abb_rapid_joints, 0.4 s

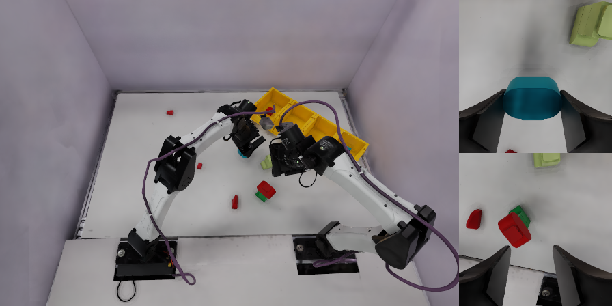R joints 36 71 68 -60 7 25, 219 -152 188, 46 17 -87, 19 -98 -8, 48. L joints -41 134 120 -53 14 20, 377 -49 70, 13 -42 -90, -90 -44 8, 63. Camera -159 38 931, 51 -2 -86, -2 -100 1
T_ROB_R: MoveAbsJ [35.8,70.8,68.5,-59.6,7.4,24.7], vmax, fine, tool0;
T_ROB_R: g_MoveTo 48.2;
T_ROB_L: MoveAbsJ [-40.5,133.9,119.7,-53.3,14.4,20.1], vmax, fine, tool0;
T_ROB_L: g_MoveTo 63.1;

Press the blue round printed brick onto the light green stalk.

T_ROB_R: MoveAbsJ [48.0,76.1,66.2,-46.1,22.0,47.8], vmax, fine, tool0;
T_ROB_R: g_MoveTo 53.8;
T_ROB_L: MoveAbsJ [-33.9,131.4,122.0,-59.1,21.6,12.0], vmax, fine, tool0;
T_ROB_L: g_MoveTo 21.7;
